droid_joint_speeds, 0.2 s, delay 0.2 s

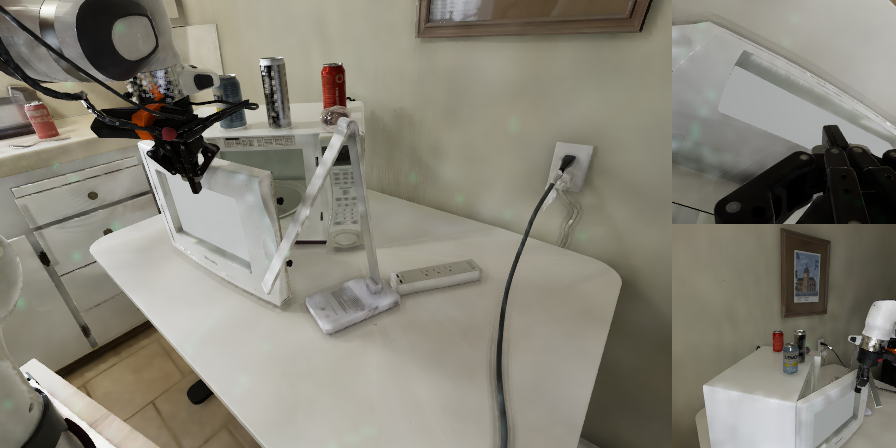R joints 21 -26 -6 -155 -1 141 -5, 404 120 271, 15 9 -99, -37 93 3, 0. Camera 12 -407 519, 75 43 -50, 47 -88 -5

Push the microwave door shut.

[0.08, 0.54, -0.23, 0.50, 0.42, 0.22, -0.59, 1.00]
